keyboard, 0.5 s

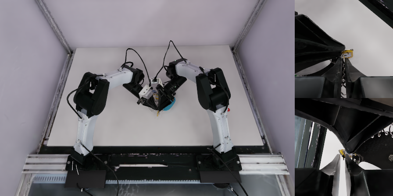R 41 762 377, -73 40 -56, -21 64 74, 3. L 17 763 377, 78 31 -55, -59 8 -80, 2. Camera 853, -3 87 49, 100 3 0

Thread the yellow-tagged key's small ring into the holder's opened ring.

R> d1 r1 w1 x3 L> x2
